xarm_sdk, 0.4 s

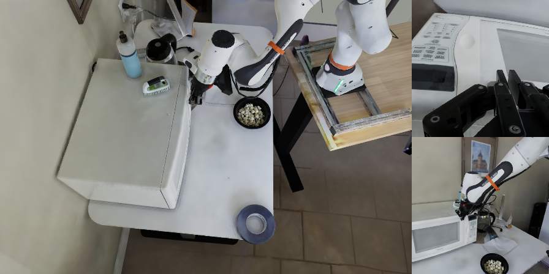R 687 78 285, 30 -5 -95, 18 98 0, 11. Camera 782 720 1275, -10 -43 -90, -97 23 0
arm.set_servo_cartesian([687.3, 77.9, 285.4, 179.9, 17.9, 169.8])
arm.set_gripper_position(108)

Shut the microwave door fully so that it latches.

arm.set_servo_cartesian([615.3, 92.9, 334.8, 180.0, 19.9, 169.2])
arm.set_gripper_position(563)
